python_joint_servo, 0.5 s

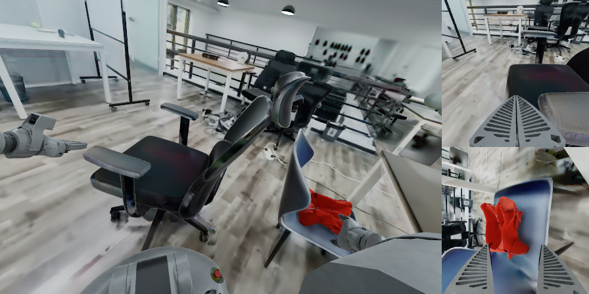R joints -104 -1 55 -119 116 0 -48, 102 -722 591, 52 -55 -65, -48 45 -76, 99. L joints 38 21 -1 -68 7 33 -52, 628 248 685, 71 -48 -52, -56 -83 0, 0. Base. Head -22 35. Camera -115 4 1173, 76 -38 -53, -32 -93 19
right.servo_j([-1.822, -0.020, 0.953, -2.081, 2.032, 0.003, -0.843])
right.gripper.move(0.099)
left.servo_j([0.662, 0.369, -0.015, -1.179, 0.119, 0.569, -0.909])
left.gripper.move(0.000)
base.move(0.000, 0.000, 0.000)
head.move(-0.385, 0.614)

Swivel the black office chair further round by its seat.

right.servo_j([-1.829, -0.040, 0.934, -2.057, 2.047, 0.027, -0.831])
right.gripper.move(0.101)
left.servo_j([0.660, 0.365, -0.012, -1.146, 0.119, 0.542, -0.902])
head.move(-0.384, 0.611)
